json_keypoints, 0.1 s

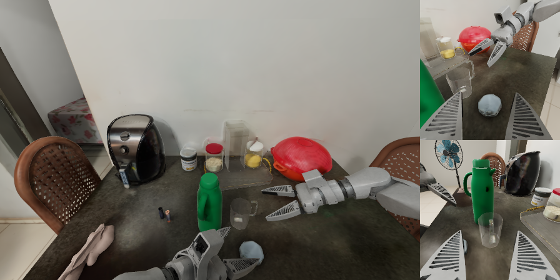R 313 -187 132, 13 88 -45, 99 -15 0, 109. L 163 -64 134, 54 -70 -46, -79 -61 0, 104. Base. Camera -117 26 662, 87 0 -50, 0 -100 -1
{"right": {"points": [296.6, -293.6, 186.0, 248.7, -178.0, 132.1, 376.5, -197.0, 132.6]}, "left": {"points": [98.7, 20.6, 190.0, 114.3, -101.3, 133.9, 212.6, -26.1, 134.4]}, "base": [0.0, 0.0, 0.000]}

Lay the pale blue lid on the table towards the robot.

{"right": {"points": [297.3, -294.1, 186.4, 248.9, -178.3, 132.4, 377.8, -197.7, 132.8]}, "left": {"points": [98.0, 20.4, 189.6, 112.9, -101.6, 133.4, 211.9, -26.0, 133.6]}}
